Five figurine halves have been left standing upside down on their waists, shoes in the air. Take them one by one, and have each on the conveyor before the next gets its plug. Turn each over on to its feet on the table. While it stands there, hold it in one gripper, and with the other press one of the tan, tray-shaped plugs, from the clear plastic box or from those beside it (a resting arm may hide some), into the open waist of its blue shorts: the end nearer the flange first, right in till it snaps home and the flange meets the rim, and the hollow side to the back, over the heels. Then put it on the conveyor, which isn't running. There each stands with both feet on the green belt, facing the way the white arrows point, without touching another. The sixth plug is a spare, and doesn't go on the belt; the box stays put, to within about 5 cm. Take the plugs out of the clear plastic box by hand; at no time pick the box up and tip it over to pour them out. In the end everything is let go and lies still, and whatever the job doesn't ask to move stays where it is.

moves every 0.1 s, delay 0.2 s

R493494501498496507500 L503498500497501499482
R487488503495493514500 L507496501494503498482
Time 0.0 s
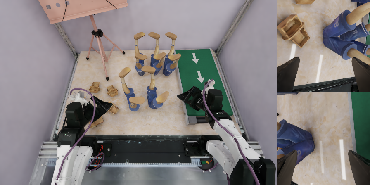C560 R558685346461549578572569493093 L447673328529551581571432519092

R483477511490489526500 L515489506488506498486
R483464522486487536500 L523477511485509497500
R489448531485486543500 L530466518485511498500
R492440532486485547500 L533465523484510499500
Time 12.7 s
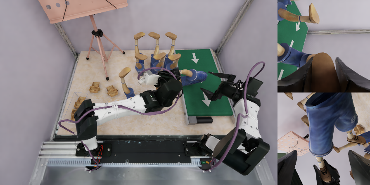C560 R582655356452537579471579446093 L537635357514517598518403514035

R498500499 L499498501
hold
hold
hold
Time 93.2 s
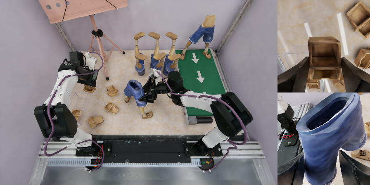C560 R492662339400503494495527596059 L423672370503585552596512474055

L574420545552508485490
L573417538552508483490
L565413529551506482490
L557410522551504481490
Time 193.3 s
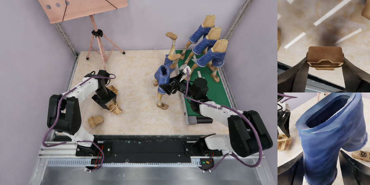C560 R526663361419501559557526578059 L447699342498600499564502577056

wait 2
L500501501
L501502503
L501506504
L501510505500500501490
L501513503
L501516503499500501490
L501515501
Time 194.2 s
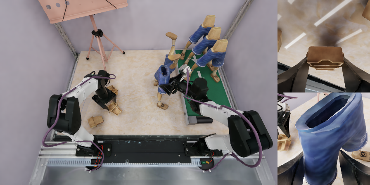C560 R526663361419501559557526578059 L447699342497600499564502577056

L501512502498500501490
L501509502
L501506503
L501505504
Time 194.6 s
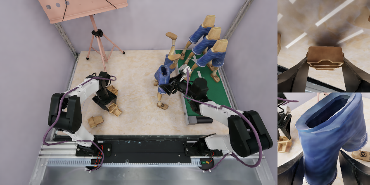C560 R526663361419501559557526578059 L447702341496600497564504577056

L501504504
L501504504
L501503504
L501502504
L501500503
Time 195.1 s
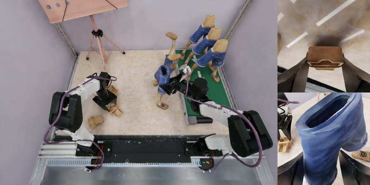C560 R526663361419501559557526578059 L447704341496600496564505577056

L501500503
L501500503
L501500503
L501500503
L501500503
L501500503
L501500502
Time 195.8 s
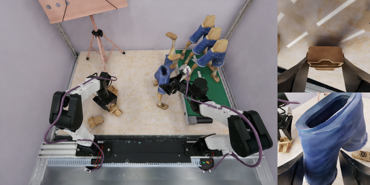C560 R526663361419501559557526578059 L447704341496600496564506577056

L500500501501500500518
L500500500500500500518
L500500500500500500517
L499499497
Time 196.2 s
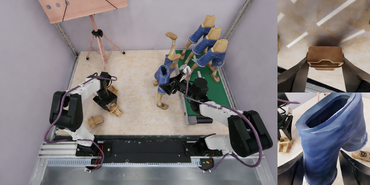C560 R526663361419501559557526578059 L447704342496600497564505577063

L497491490496500501500
L496485483493500501500
L496473485494502501500
L497462488496504501500
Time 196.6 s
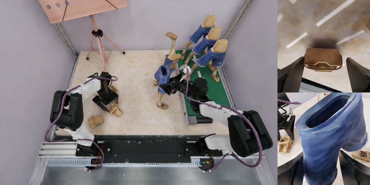C560 R526663361419501559557526578059 L447704342496600496564505577073

L498459491500516499500
L499460491503528498500
R500502499 L499471483502545498500
L498480478500556499500
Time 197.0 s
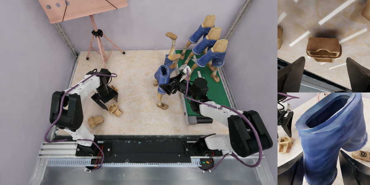C560 R526663361419501559557526578059 L448697342496600495568506573073

L497488476499564500500
L495491477498567500500
L493492480499569499500
L491493481499569500500
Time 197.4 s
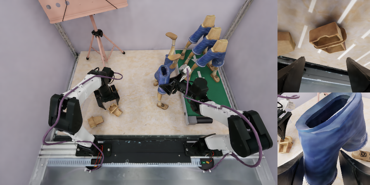C560 R526663361419501559557526578059 L449693339496600499594504534073

L491495482498570500500
L491496483498570500500
R500502499 L493497487498571500500
L494497490498571500500
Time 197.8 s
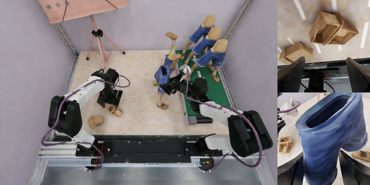C560 R526663361419501559557526578059 L450692337496600502596504471073

L497497493498571500500
L499498495499571500500
L502499497499570500500
R500502499 L504499499499570499500
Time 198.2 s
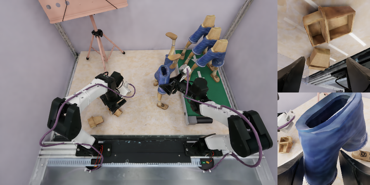C560 R526663361419501559557526578059 L450693335497600503559504419073

L508499501499570499500
R500502499 L511499501499570499500
L513499498499566499500
L514499496499562499500
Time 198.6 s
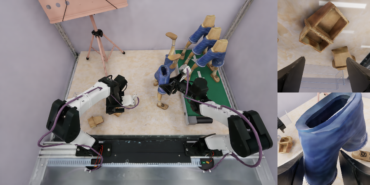C560 R526663361419501559557526578059 L453693336498600503499503400073

L511499494499547499500
L507499493499535499500
L503499493499521499500
L500499493499513499500
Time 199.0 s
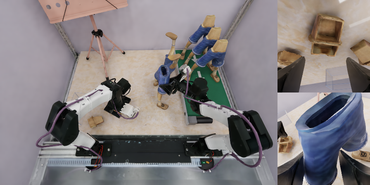C560 R526663361419501559557526578059 L457693336500600503448503414073

L498499492499508499500
L497499492498505499500
L496499491498504499500
R500502499 L497499491498503499500
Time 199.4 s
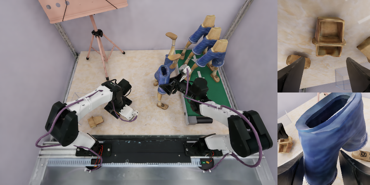C560 R526663361419501559557526578059 L459693336501600503439503421073

L497499492498502499500
R500502499 L498499494
L499501495
L499502495
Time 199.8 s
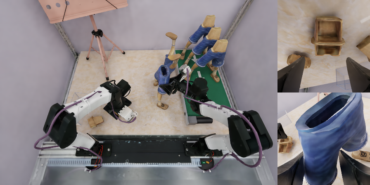C560 R526663361419501559557526578059 L458693336501600504437504423073

L500501495
L500500497
hold
hold
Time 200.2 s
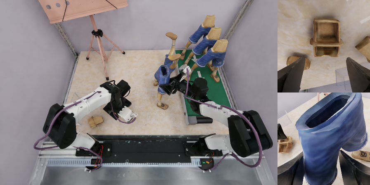C560 R526663361419501559557526578059 L458693335502600503436503423073

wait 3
L503504505502501499500
R500502499 L505508508504501498500
L505517508504502498500
R500502499 L504524507503502498500
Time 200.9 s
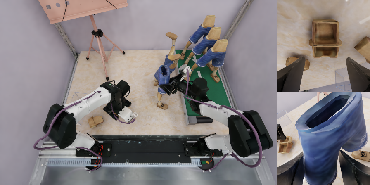C560 R526663361419501559557526578059 L458693334502600502436503423073

R500502499 L504528507503502499500
L505530508503502499500
L504531506501502500500
L502531504
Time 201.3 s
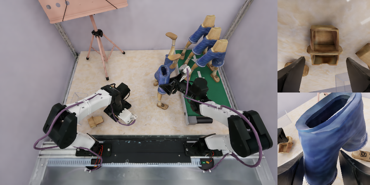C560 R526663361419501559557526578059 L458699334503600503435504424073

L501525502500501501500
L500520501499501501500
L501513503
L501509503
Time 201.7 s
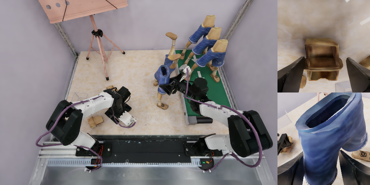C560 R526663361419501559557526578059 L457707333502600501435502424073

L501507502
L501507502
L501507501
L501507501
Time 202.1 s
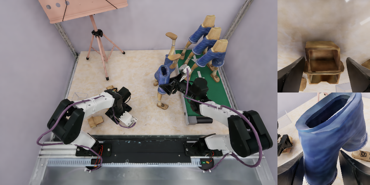C560 R526663361419501559557526578059 L458708333502600501435502424073

L500506501
L500503501
hold
hold
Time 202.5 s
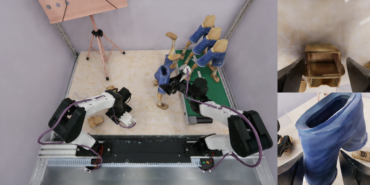C560 R526663361419501559557526578059 L458709333501600501435501424073

hold
hold
R500501499 L499500500500500500460
R500500499 L499500500500500500460
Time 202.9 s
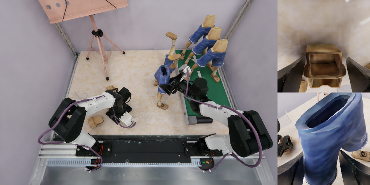C560 R526663361419501559557526578059 L458709333501600501434502425073

L499500500500500500460
L500500500500500500460
L500500500500500500460
L500500500500500500460
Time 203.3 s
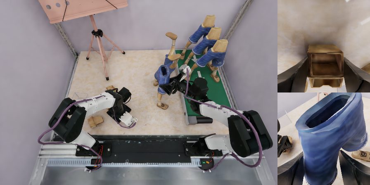C560 R526663361419501559557526578059 L458709333501600501434502425057

L497495495498500502490
L493490490496500503490
L503478498500494497490
L513466505503488491490
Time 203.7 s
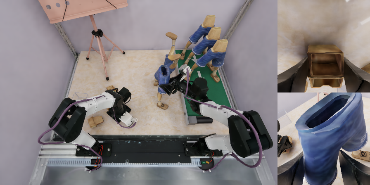C560 R526663361419502559557526578059 L458709333501600501434502425057

L534451521509476477490
L552441535514466465490
L563435540513459456490
L567432542510456450490
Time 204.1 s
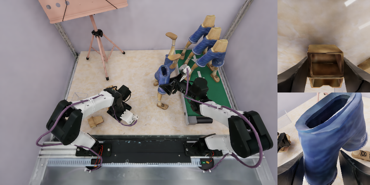C560 R526663361419502559557526578059 L459705333505600501439504421057

L572424544506458444490
L575415546504461439490
L576402545502468436490
L576391543501474434490
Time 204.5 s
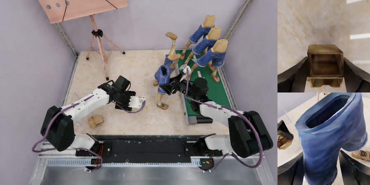C560 R526663361419502559557526578059 L477689344542589521484529406057

L572381539500483434490
L568373534500490434490
L561367528502498437490
L555365522504504440490
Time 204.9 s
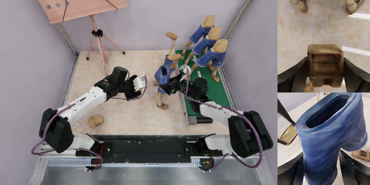C560 R526663361419502559557526578059 L494670354573559534525523406057

L548370516508510445490
L541377511510513450490
L535388507512515456490
L532394504514516459490
